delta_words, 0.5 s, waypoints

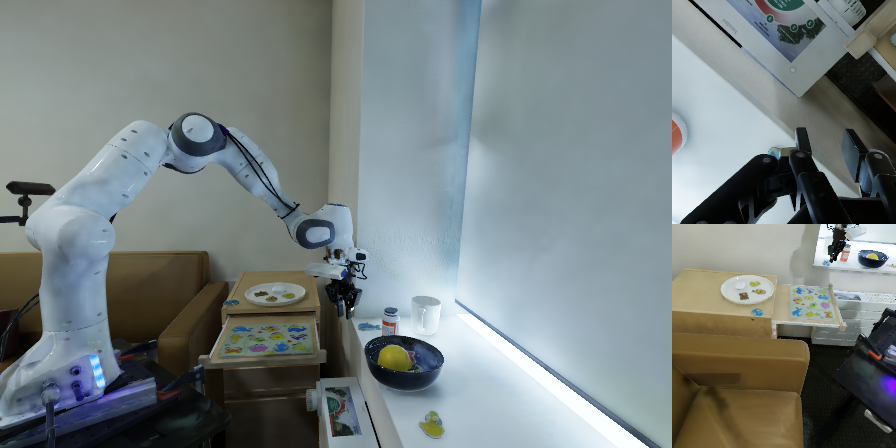R 26 415 995, 7 100 -1, -74 6 67, 31. Camera 506, 0 13 99, 100 0 0

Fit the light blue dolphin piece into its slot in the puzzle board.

R right 76 up 3 away 26 ccw 27 tipleft 5 open 1
